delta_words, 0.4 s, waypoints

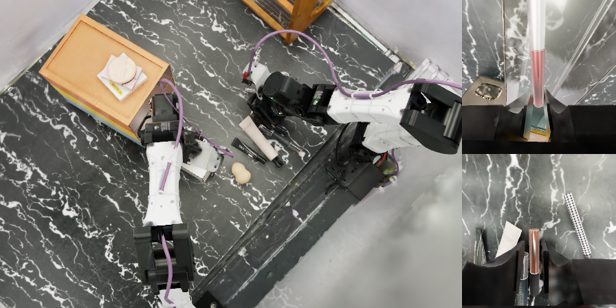R 71 1243 363, -61 76 23, 54 18 82, 25. L -144 1214 283, 11 99 13, -30 16 -94, 14. Camera 1264, 0 98 20, 100 0 0

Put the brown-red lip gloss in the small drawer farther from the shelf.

R close 25 L right 0 close 14
